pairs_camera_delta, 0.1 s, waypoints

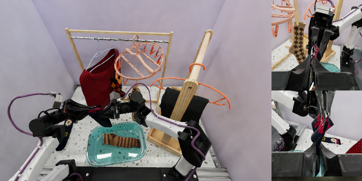R -177 122 607, -97 10 -21, -21 -79 57, 5. L -213 88 572, 92 -38 3, 28 64 -71, 5. Camera 851, -1 -69 -72

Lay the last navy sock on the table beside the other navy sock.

R: position x=-2 y=+7 z=+16 rotation rx=-1.5 ry=+2.3 rz=-0.2 grip=-5 | L: position x=-2 y=-2 z=+2 rotation rx=-0.3 ry=+0.0 rz=-1.1 grip=-5
